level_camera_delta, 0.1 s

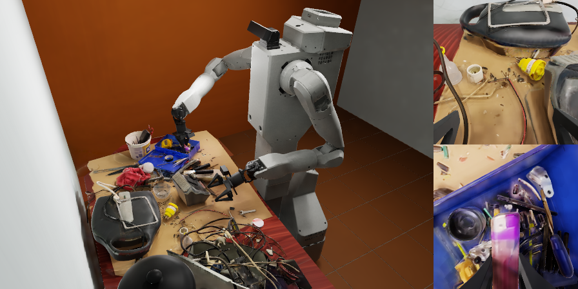R -193 1090 1583, 13 98 -16, -77 0 -64, 23. L -15 997 1073, -87 35 -33, -36 -1 93, 89. Camera 1134, 0 56 83, 100 0 0

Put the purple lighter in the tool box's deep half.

R499510501500501501477
